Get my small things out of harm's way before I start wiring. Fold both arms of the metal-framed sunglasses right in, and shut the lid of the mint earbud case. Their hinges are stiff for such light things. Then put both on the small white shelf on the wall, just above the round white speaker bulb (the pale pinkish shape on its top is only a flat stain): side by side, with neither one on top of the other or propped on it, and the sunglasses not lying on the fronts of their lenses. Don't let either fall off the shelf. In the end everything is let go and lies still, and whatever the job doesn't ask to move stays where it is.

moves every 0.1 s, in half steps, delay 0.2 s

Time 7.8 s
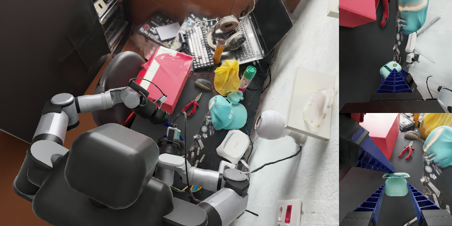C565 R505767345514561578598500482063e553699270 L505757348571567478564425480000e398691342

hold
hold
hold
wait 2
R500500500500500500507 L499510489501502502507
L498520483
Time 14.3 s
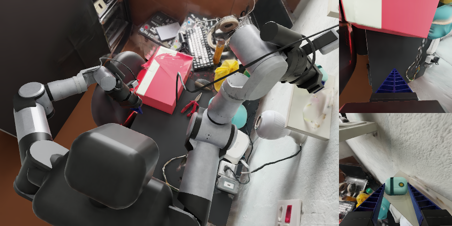C565 R604630343585547525530497405063e529649307 L465752369548587487584450479000e380674345

hold
hold
R502502499501500502514
R502502499501500502514
R500500500500500500510
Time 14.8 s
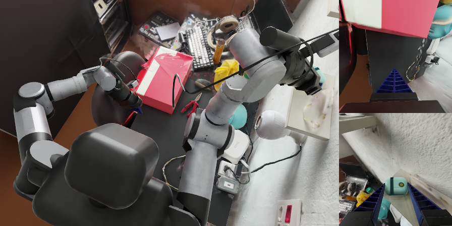C565 R605631343585547525530497405065e528651307 L465752369548587487584450479000e380674345

hold
hold
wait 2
R487472496499498494500
R472444494497496486500
R479450515494488479500
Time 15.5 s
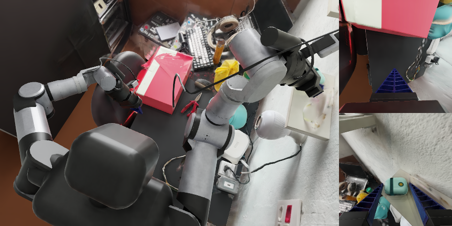C565 R604630342585546525530496405075e528651307 L465752369548587487584450479000e380674345

R490476538487480475500
R498502564480470470500e487554504
R499512579477462462500e496572500
R492532582479458462500
R486542574481458462500
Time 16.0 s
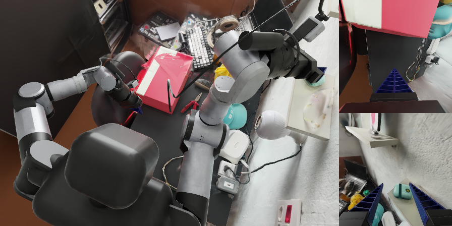C565 R601623354587527540547474416075e526659307 L465752369548587487584450479000e380674345

R470564569483456466460
R461578560484454468460e543618447
R445600543487452475468e554624424
R441610525488454477487
R433616509491458487500
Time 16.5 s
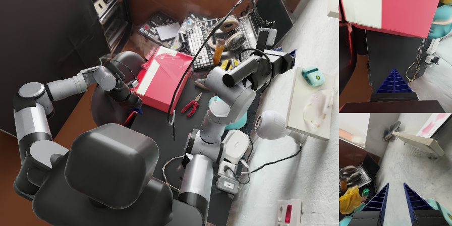C565 R591640372568511572565446447034e530686297 L465752369548587487584450479000e380674345

R432618494494464496500e529592396
R430614481496466502500e540578384
R432618471492468502500
R430614463493472508500
R431610456495476512500e507544380
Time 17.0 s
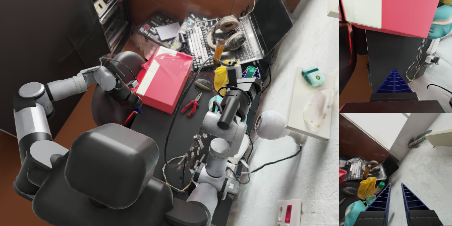C565 R572670372539514591577441476031e536709271 L465752369548587487584450479000e380674345

R430608450494478514500e515532374
R432610445489478514500
R430606441490480516500
R433604437490484516500
R433602433489486519500e482496384
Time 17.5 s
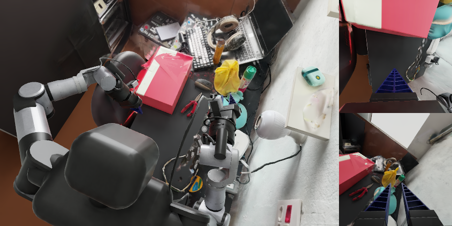C565 R554698359517523596587451496031e534718242 L465752369548587487584450479000e380674345

R433598428488488521500e487484384
R431598425486488521500
R430594423486490521500
R433590420487492520500
R431590416486492521500
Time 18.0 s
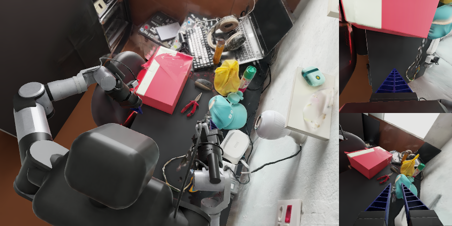C565 R536723341501535594594469511031e526715214 L465752369548587487584450479000e380674345

R432588413485494519500
R431584411485494519500
R428584409483496520500e487438428
R429582408484496517500
R425578408483496515500
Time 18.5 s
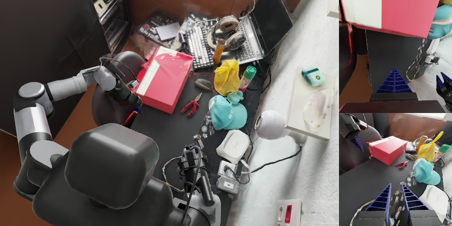C565 R518745319489545589597487519031e518703193 L465752369548587487584450479000e380674345

R426576405483496515500
R428566409485496514500
R429564412484496513500
R445546434488498508500
R461532453492498506500
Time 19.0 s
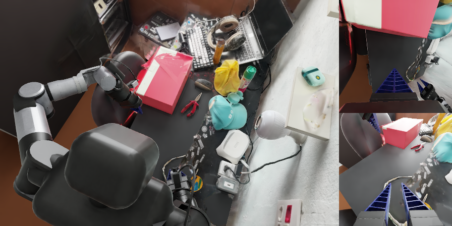C565 R500763296479554581597502523031e516691182 L465752369548587487584450479000e380674345

R481516476e509490496
R494506492
hold
hold
hold
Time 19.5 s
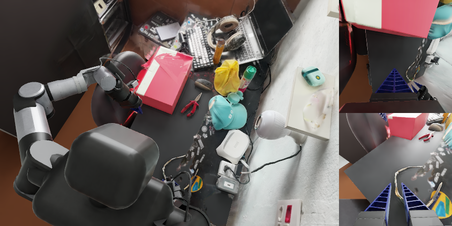C565 R495767290477557579597506524031e515688180 L465752369548587487584450479000e380674345

R493514513502498499500
R486530525
R487538524502498499500
R491540518
R496538511
R497536508
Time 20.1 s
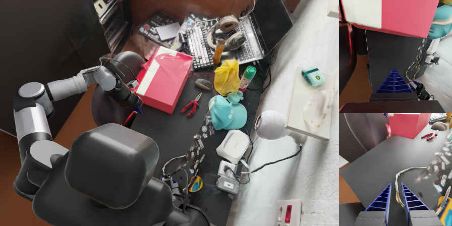C565 R492774294476556579597505525031e515694184 L465752369548587487584450479000e380674345

R497522504500500500469
R498506501500500500469
R500498500500500500483
R500500500500500500495
R500500500502500499495
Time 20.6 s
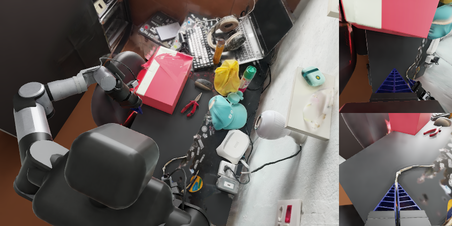C565 R492779295476556579597505525006e515697186 L465752369548587487584450479000e380674345

R500500500502500499495
hold
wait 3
R498476505 L528508479501502502500
R497454508 L555516459502506504500
R483458538504494503495 L584522431502510504500
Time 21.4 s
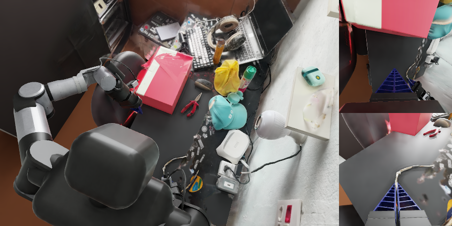C565 R491777295476556579596505526006e515698187 L466753369547587488585451479000e383675345

R471476564506488504495 L596526423502510504500
R459480592509482504495 L606528416502514504500
R450482601507480505495 L603528419502512504500
R453482598509482504495 L597526425502510504500
R457484589509484504495e536552585 L589528431501510506500
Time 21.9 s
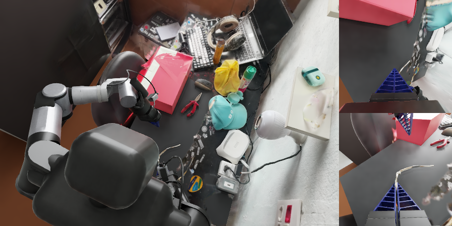C565 R483771312465552578593506537006e516706195 L492759349544589485584454470000e399682347

R470490564506488504495e535536570 L566522449500508504500
R479492547504490500495 L546516466501504502500e551520486
R488500521 L519510488
R496498509 L506502495
L497502504
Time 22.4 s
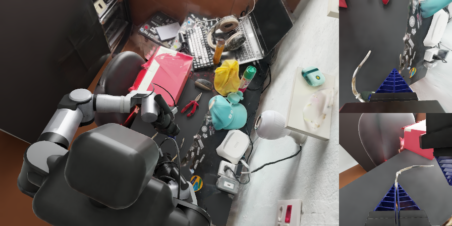C565 R476768327456547577588507546006e521716210 L508764337540590483583456465000e416687345

hold
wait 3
L524506477
L551512450
L564528432
L557544440
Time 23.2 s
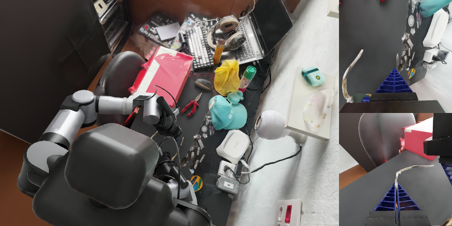C565 R476768327456547576588507546006e521716211 L513765332540590484583456466000e420689343

L524556468
L498562492
L453538523
L429508533
L409498528e411506515
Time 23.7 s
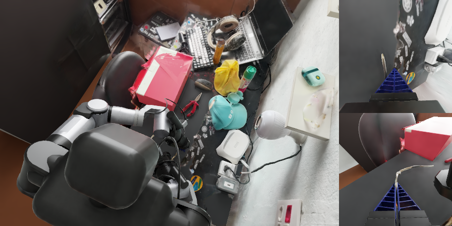C565 R476768327456548576588507546006e521716211 L517776326541590483583456466000e424694338

L408492504e405510507
L424492487
L440494488
L470470513
L495448543
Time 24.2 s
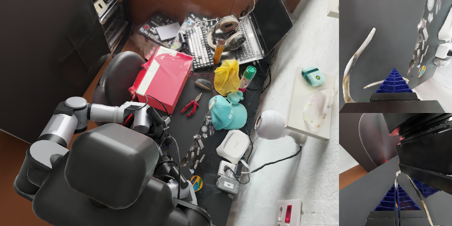C565 R476768327456547576588507546006e521716211 L495775329540590484583457466000e406694341

L483444573
L454458586
L433478589e453482504
L435486580e456492497
L449524555
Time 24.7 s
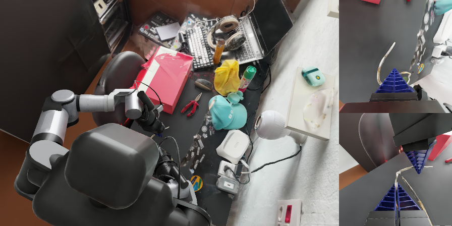C565 R476768327456547576588507546006e521716211 L486765346540590483583456464000e399688344

L469556536
L506552495
L536534469
L560514441
L562508431
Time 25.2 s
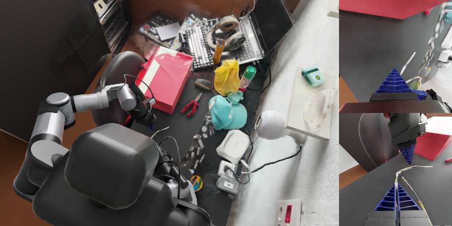C565 R476768327456547576588507546006e521716211 L482773352540590484583456466000e396691342

L553504413
L538506407e518534478
L527506419e513534476
L523502430
L513500467
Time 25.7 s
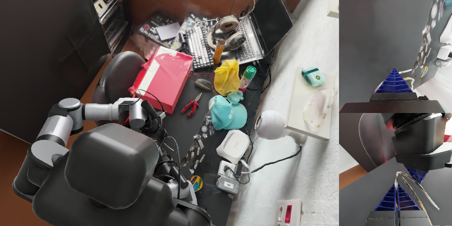C565 R476768327456547576588507546006e521716211 L493775332540590484584457466000e403696339

L502500481
L500500487
L500500487
L500502487
L500502487
L500502487
L500502487
L500500487
L501500488
L513480507
L524458526
L509448554
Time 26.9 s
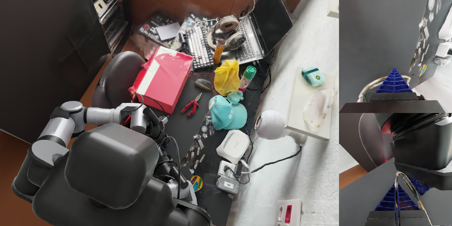C565 R476768327456547576588507546006e521716211 L495774330540590483584457466000e403697339

L481452570501496497500
R518476513503502496495 L443458582501490497500
R538452528506506495495 L422458586500490496500
R559424546511512495495 L412460584498490496500e422478496
R571412552512514492495 L414460583498490496500e431482492
